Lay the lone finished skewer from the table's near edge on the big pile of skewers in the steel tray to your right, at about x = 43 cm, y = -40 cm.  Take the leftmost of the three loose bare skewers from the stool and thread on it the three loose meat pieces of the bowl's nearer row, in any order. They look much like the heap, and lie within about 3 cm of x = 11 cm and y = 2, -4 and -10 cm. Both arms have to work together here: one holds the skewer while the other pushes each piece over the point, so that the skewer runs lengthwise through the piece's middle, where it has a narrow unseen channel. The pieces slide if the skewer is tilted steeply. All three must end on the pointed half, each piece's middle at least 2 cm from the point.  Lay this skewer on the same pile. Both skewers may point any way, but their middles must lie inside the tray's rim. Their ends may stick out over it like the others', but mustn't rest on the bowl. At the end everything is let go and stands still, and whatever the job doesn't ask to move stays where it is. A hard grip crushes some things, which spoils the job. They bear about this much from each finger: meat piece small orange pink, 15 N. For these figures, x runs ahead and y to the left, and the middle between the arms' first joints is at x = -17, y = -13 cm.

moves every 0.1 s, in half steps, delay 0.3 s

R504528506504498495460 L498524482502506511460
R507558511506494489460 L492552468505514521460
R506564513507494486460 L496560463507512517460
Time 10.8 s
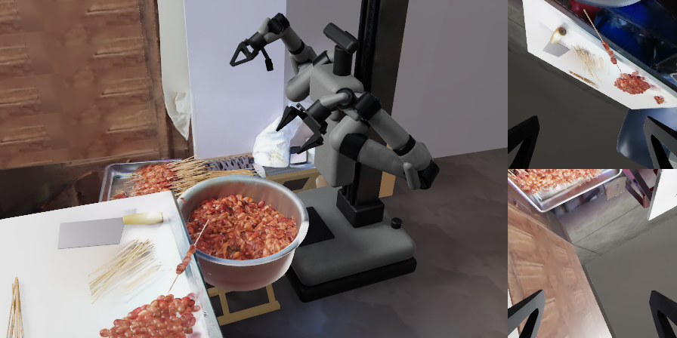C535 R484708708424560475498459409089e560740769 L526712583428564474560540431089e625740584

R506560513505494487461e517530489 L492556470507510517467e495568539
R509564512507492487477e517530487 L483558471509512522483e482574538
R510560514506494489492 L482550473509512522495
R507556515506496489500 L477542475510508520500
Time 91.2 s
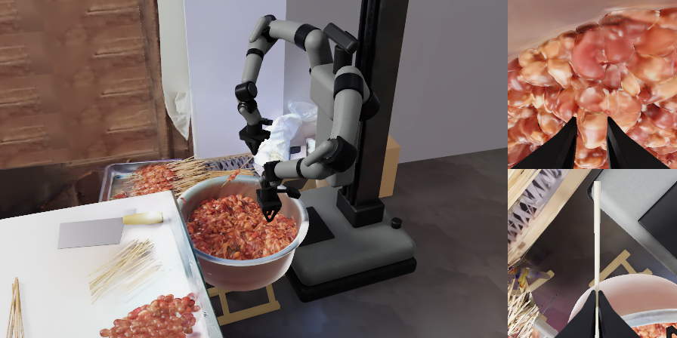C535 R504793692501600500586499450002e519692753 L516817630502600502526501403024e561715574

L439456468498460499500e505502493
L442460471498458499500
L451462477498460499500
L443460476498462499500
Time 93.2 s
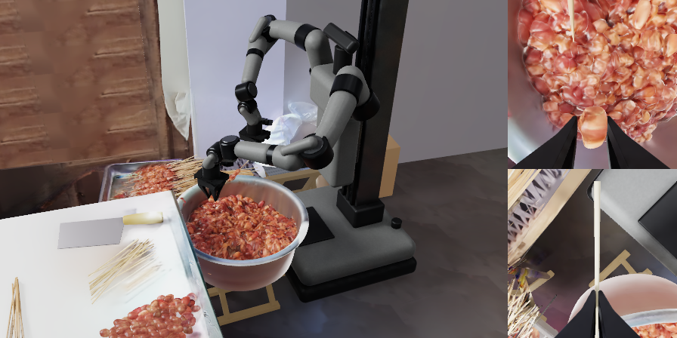C535 R504793692501600500586499450002e519692753 L468793624500600501586501449024e546718581

L500496517e490488509
L500496517e488488509
L495488515
L486482504
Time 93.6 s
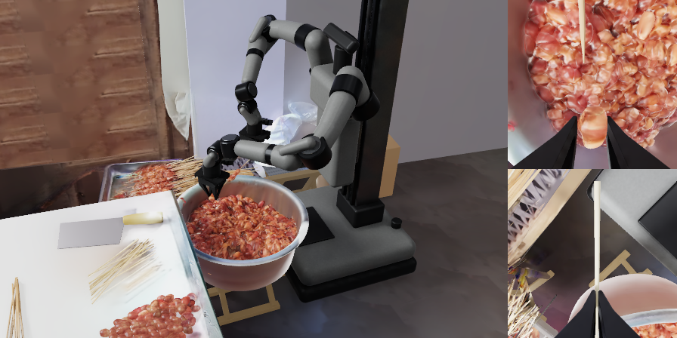C535 R504793692501600500586499450002e519692753 L469794627501600501586500449024e545719582

L487484500
L487484500
L492490499
L496496501
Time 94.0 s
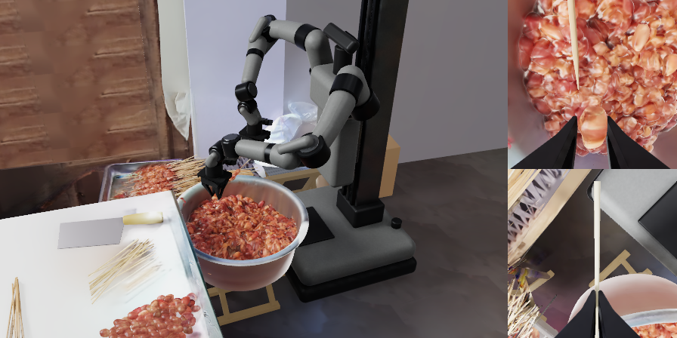C535 R504793692501600500586499450002e519692753 L471795630502600500585498447024e544718583

hold
hold
L499498504
L500498506
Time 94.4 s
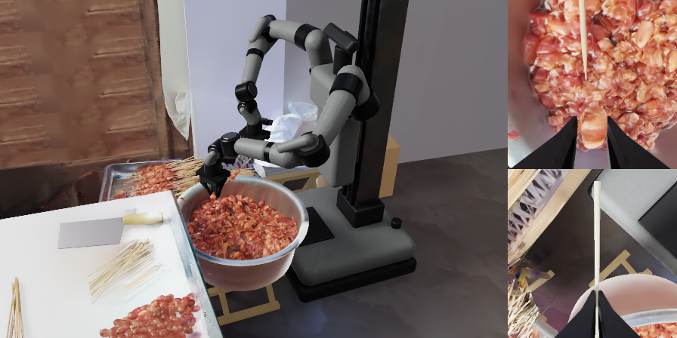C535 R504793692501600500586499450002e519692753 L469794630501600501585499448024e544718583

L501498509
L503498510
L504498508
L504498508
L506498508
L504498506
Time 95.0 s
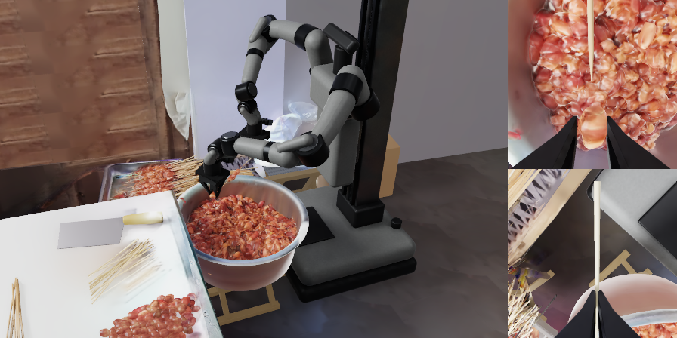C535 R504793692501600500586499450002e519692753 L469793630501600501586500449024e544718583

L503500503
L503500503
L503500503e497490503
L504500501
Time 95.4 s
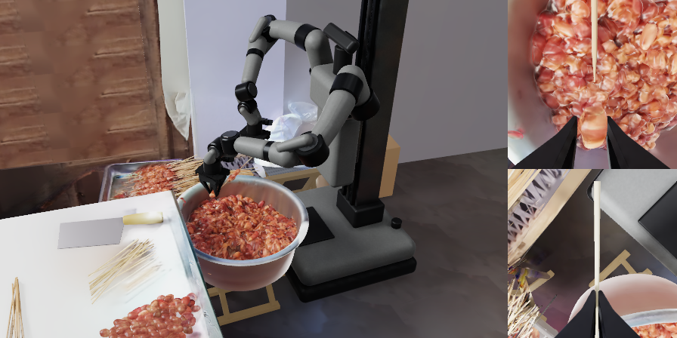C535 R504793692501600500586499450002e519692753 L469793631500600501586500449024e543717583

hold
hold
hold
L506504502
L507504505
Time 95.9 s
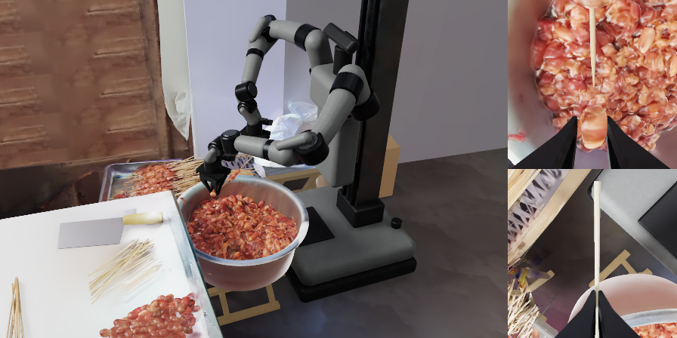C535 R504793692501600500586499450002e519692753 L469793632501600501585500448024e543716584

L510504508
L509502512
L504500508
hold
hold
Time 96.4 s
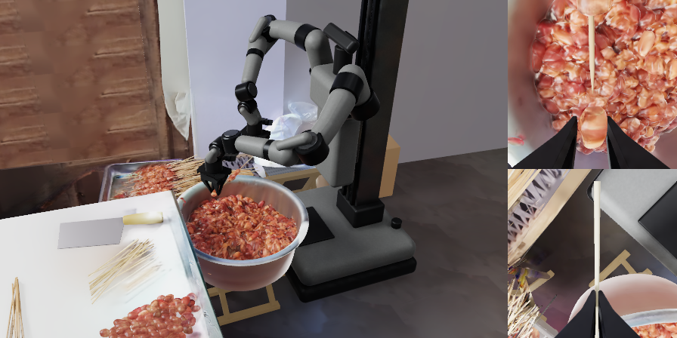C535 R504793692501600500586499450002e519692753 L470793633501600501586500448024e543716584

hold
L505500504
L507500509
L508498513
L505498510
L507498511
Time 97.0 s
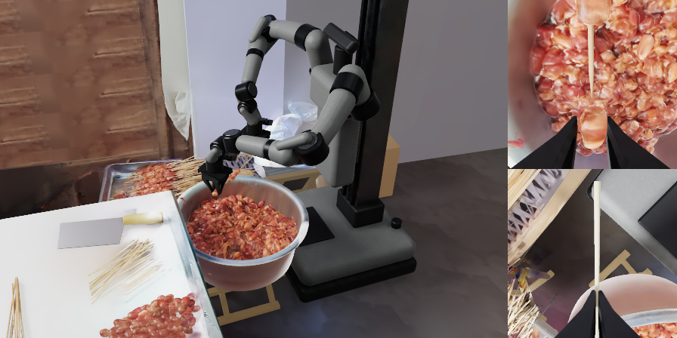C535 R504793692501600500586499450002e519692753 L471793634501600501586500448024e543716584

L506498513
L506498513
L506498513
L507498515500498500500
